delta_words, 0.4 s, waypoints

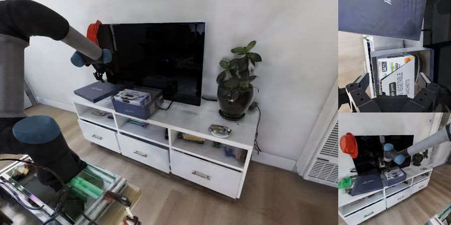R -474 410 1194, 21 93 31, 48 -37 80, 85. Camera 698, -3 52 85, 100 6 0

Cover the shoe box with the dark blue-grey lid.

R left 201 down 14 near 17 tipaway 13 cw 5 tipright 8 open 1
